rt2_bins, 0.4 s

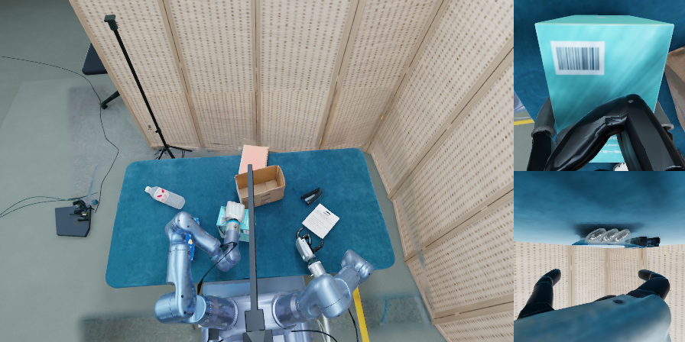R 331 -276 79, 73 -61 -31, 65 76 0, 98, tips 10 72 135, 5 156 140, -8 83 87, -26 81 81, -40 82 67. L 392 74 156, -4 -12 -99, 98 -20 -2, 86, tips 19 83 125, 32 156 134, 33 87 88, 41 86 64, 54 83 52. Camera -134 -13 1383, 54 -1 -84, -4 -100 -1

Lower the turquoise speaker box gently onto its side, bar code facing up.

0 128 128 128 128 128 128 4 128 128 128 128 128 128 128 128 128 128 128 128 128 128 128 129 128 124 128 128 128 126 128 128 128 128 128 128 128 128 128 128 128 128 128 128 128
